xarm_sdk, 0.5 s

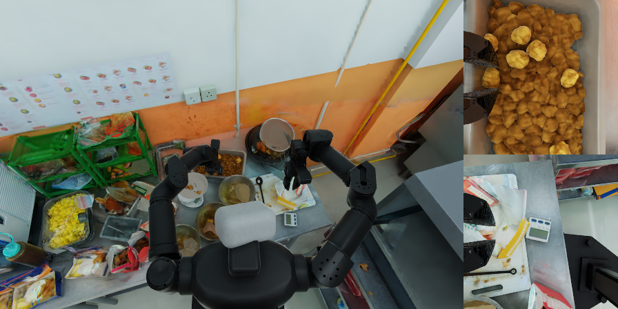R 410 -260 194, -22 -2 -97, -10 99 0, 19. L 597 114 34, 26 -3 -97, -14 -99 0, 29. Camera -114 29 1268, 56 -1 -83, -2 -100 -1
right.set_servo_cartesian([410.2, -259.9, 194.2, 179.8, -13.0, -174.1])
right.set_gripper_position(175)
left.set_servo_cartesian([597.5, 114.3, 33.6, -179.8, -15.1, -8.2])
left.set_gripper_position(271)

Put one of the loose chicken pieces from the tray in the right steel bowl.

right.set_servo_cartesian([410.2, -259.9, 194.3, 179.7, -13.1, -174.2])
right.set_gripper_position(179)
left.set_servo_cartesian([596.8, 112.6, 59.2, -179.9, -14.6, -8.4])
left.set_gripper_position(225)
